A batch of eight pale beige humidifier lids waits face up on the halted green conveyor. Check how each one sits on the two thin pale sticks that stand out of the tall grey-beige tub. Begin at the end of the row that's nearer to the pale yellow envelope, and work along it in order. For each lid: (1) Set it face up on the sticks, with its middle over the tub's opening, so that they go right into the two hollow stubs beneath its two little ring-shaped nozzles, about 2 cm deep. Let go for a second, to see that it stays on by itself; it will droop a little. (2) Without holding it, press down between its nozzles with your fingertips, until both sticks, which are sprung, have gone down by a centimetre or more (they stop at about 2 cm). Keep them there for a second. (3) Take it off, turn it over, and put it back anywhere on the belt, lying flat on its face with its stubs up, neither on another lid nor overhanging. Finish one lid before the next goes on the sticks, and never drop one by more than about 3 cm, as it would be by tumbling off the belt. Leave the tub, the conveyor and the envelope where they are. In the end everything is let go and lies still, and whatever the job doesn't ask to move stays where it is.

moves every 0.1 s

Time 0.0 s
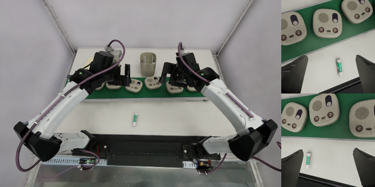C560 R534655357474573564595532501088 L476649359535568565593479471089

R503501511502501504500 L491503499505504504460
R507501522503502508500 L482507497509509507460
R515502548507504518500 L462514495520519517467
R520500571510506526500 L446511495531527523495
R520499589513505535500 L435510496542534530500
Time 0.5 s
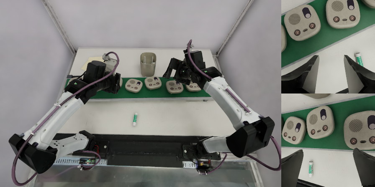C560 R541659369470568567589545494088 L464659355533566567590498457047

R517496597514502540500 L432508498548539536500
R513489599514498546500 L433509500552540542500
R511483599514496548500 L435509501553540546500
R511474599513494550500 L438509501553539550500
R512464599514492551500 L441508500553540554500
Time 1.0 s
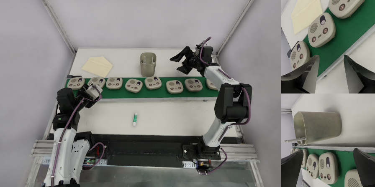C560 R552669407448546572555583487088 L431669350530543585562559448047

R513459593513490550500 L448508500550538554500
R515460586510488549500 L453507498549538555500
R512463564507487540500 L467502504542533544500
R508466545505487532500 L477500510534528534500
R503467518503490520500 L488495512526523524500
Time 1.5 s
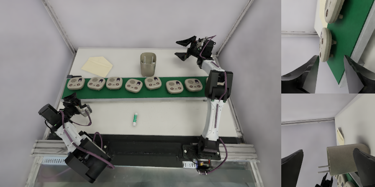C560 R558668438429512570508599491088 L410680350535529589520591463047

R499466504504493512500 L498486513520517518500
R499471497504495506500 L500482511516512514500
R500475497505497503500 L498485510512508509500
R501478499506498501500 L499491507507506505500
R502480500506499500500 L501492504505505503500
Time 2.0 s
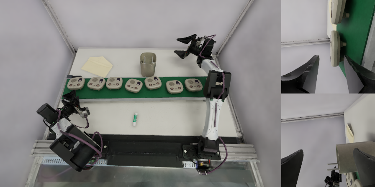C560 R557664438425506566500600491088 L409679353541523588505596473047

R503483500506500500500 L503492502504504502500
R503488500504500500500 L503490502504504502500
R503495500 L504490501504504501500
R502497500 L504492501503504500500
R501498500 L503492501503503500500
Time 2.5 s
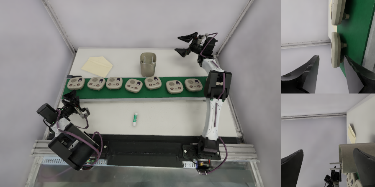C560 R558661439425503566500600495088 L409679354543522588503597475047

L502494501
L500495501
L499496501
L499498501
L498499501
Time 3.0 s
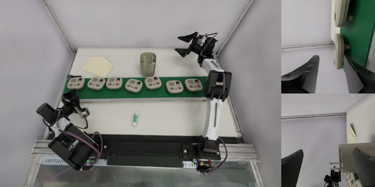C560 R558661439425503566500600495088 L410677354544520588502597477047

hold
hold
hold
L494504504
L488507508
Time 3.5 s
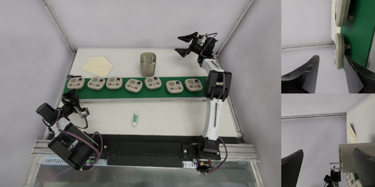C560 R558660439425503566500600495088 L409677354544520588502597477047

L480511514
L475514518
L475512518
L477507517503500505500
L484500511504500506500
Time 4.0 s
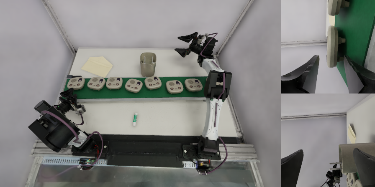C560 R558660439425503566500600495088 L401683360545521587506596474047

L490498506503500505500
L496498501502500504500
L499499500501500503500
hold
hold
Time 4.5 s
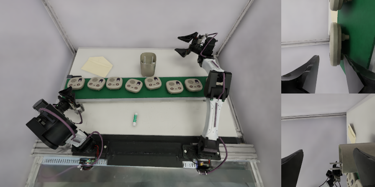C560 R558661439425503566500600495088 L400683362544520587503597476047

hold
L500502499
L500502499
L500502499
L500502499
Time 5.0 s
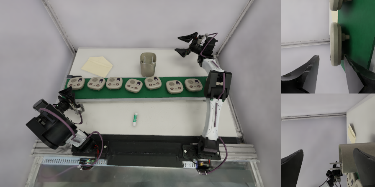C560 R558661439425503566500600495088 L400683362544520587501597477047

L500502499
hold
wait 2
L499506502
L499511505
L499516509
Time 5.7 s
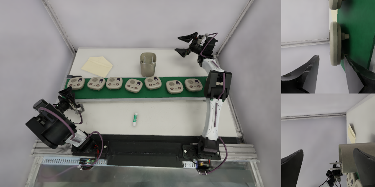C560 R558661439425503566500600495088 L399683362544521588501597477047

L501520511
L503515513
L505508515
L504501517
L504500518
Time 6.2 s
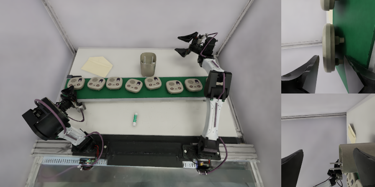C560 R558660438425503566500600495088 L399687367544521587501597476047

L503500518
L502499519
L499499514
L498500510
L497500506
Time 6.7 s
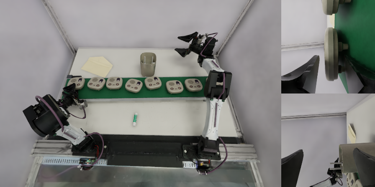C560 R558660438425503566500600495088 L400687371544521587501597476046

L498500505
L499500505
L499500505
L499500505
L499500503
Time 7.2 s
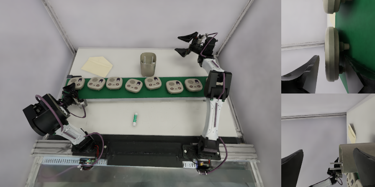C560 R558660438425503566500600495088 L400687372544521588502597476046

hold
hold
hold
L501500500500500499466
L501499500500500499466
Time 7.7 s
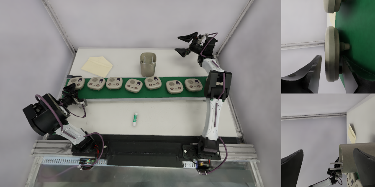C560 R558660438425503566500600495088 L400687372543521588503597476031

L501498500500500500474
L501497500500500500489
L501486499500500500489
L501473500500500500489
L516458505
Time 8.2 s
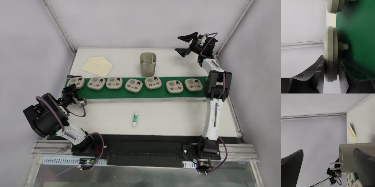C560 R558660438425503566500600495088 L400685372543522588504596474024

L530446511503501502490
L554444519503502502490
L567449524503501500490
L571453529502498499490
L568453531503495499490
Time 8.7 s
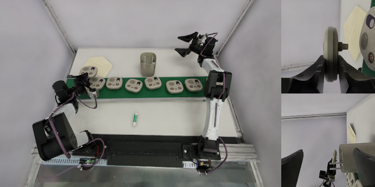C560 R558660438425503566500600495088 L428667380552520583500597476024

L563451533504492500490
L560447534505490500490
L560446534507489500490
L561447536507489500490
L562453537507489500490
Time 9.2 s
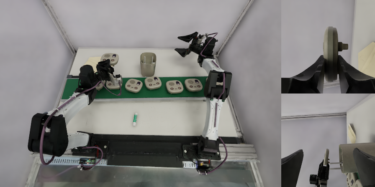C560 R558660438425503566500600495088 L461652392554519582498598478024

L563454537508490500490
L564452536509491500490
L565450535511491499490
L568450535511492498490
L570451534512493498490
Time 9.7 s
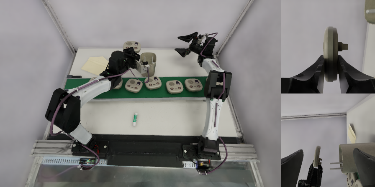C560 R558660438425503566500600495088 L494642405552517584497598482024

L562462528511494498490
L553472523510494498490
L530491511509495499490
L514503503508495499490
L501502498508495498490
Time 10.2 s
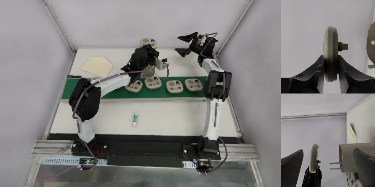C560 R558660438425503566500600495088 L515645410551516584495599484024

L497495497509496497490
L496493498509497497490
L497493499509497497490
L498490498509498497490
L498488499509499497490
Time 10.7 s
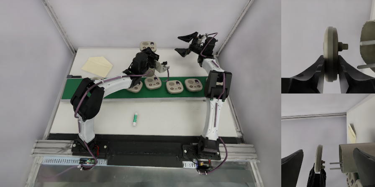C560 R558660438425503566500600495088 L515650410549515586496599485024

L497484499508499497490
L496482500508499497490
L496482500508499498490
L496482500508499498490
L496483500507499498490
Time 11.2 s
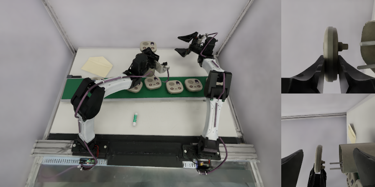C560 R558660438425503566500600495088 L515649410549513586496599488024

L496485500506499498490
L497486500504499498490
L498490500503499498490
L498492499
L499494499
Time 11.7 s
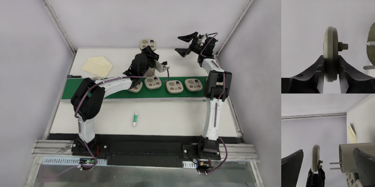C560 R558660438425503566500600495088 L514646410548508587498600492024

L499496499
L499497499
L499497499
L499497499
L500497499
L500498499
L500498499
L500498499
L499498499
hold
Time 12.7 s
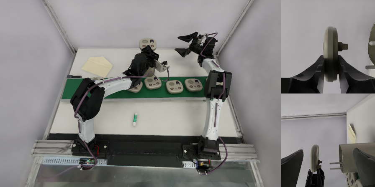C560 R558660438425503566500600495088 L514645410548507587499600493024

hold
L501502500
L501504500
L501504500
L500503501
L500503501
L502509499500502501490
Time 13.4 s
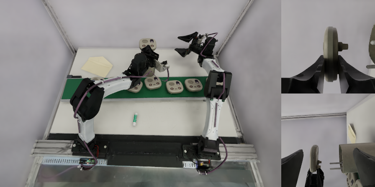C560 R558660438425503566500600495088 L514645410548507587498600492024

L504515496
L506521495501504500490
L507520494502505499490
L508511496504505498490
L508505498504504498490
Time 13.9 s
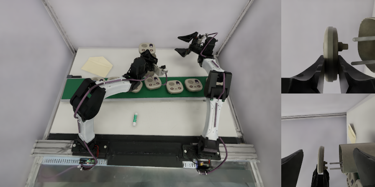C560 R558660438425503566500600495088 L513652408550509586497600491024

L508501500503503498490
L508502501503502499490
L507504501
L507504501
L507506501
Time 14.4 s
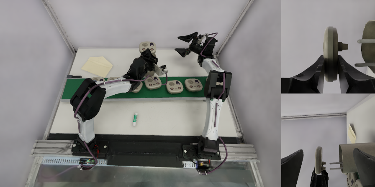C560 R558660438425503566500600495088 L514650408551506586499600494024

L506508501
L504512502
L501513501
L500513501
L498515500
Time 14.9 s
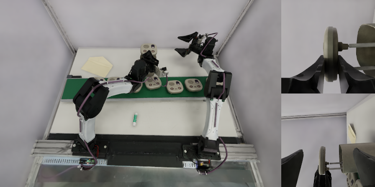C560 R558660438425503566500600495088 L516654408552506585498600494024

L499519500
L498521500
L498512500
L498501500
hold
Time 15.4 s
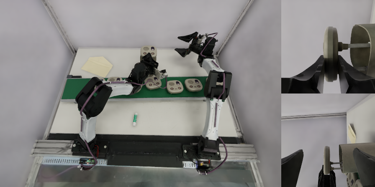C560 R558660438425503566500600495088 L516658408552505585499600495024

hold
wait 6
L499500500499500500540
L499500500499500500540
L498499495499500500535
L497499490
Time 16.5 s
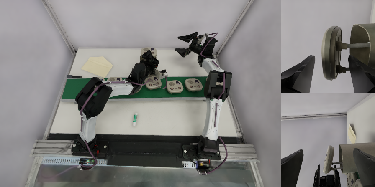C560 R558660438425503566500600495088 L516658408552506585498600495063

L497499490
L497497492
L499496495
L499497497
L499498497
L499498497
